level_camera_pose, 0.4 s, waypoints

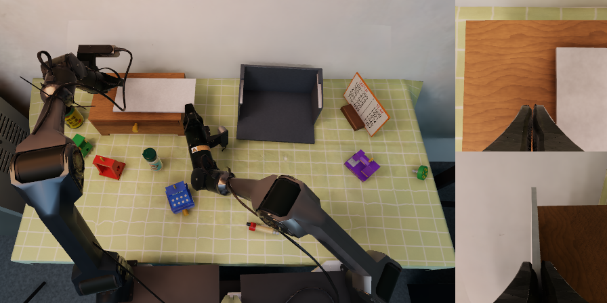R -118 752 468, -26 3 96, 0 100 -3, 5. L -357 718 524, 0 90 44, 100 0 -1, 0. Camera 861, -1 91 40, 100 1 0
R471688367474503596500600497005 L411680381500590544600500499000

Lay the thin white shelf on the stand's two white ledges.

R470687367473503596499600497000
